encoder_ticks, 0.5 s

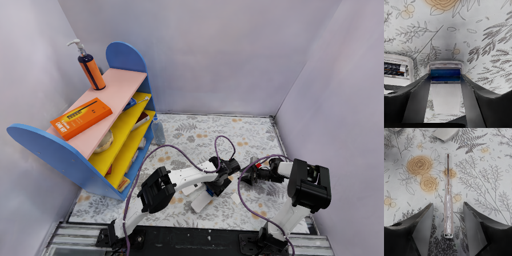R joints -19 110 50 -33 -72 -93, 310 -253 20, 29 90 -31, 95 -31 0, 42. L joints -62 133 112 -61 -3 -17, 215 -93 31, 12 -10 -99, -70 -71 -1, 43. Camera -75 8 859, 64 1 -77, 4 -100 1
1829,3299,2612,1677,1231,991,42,1345,3556,3321,1360,2017,1860,43

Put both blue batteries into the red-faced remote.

1830,3186,2605,1679,1231,993,44,1346,3504,3315,1360,2019,1860,36
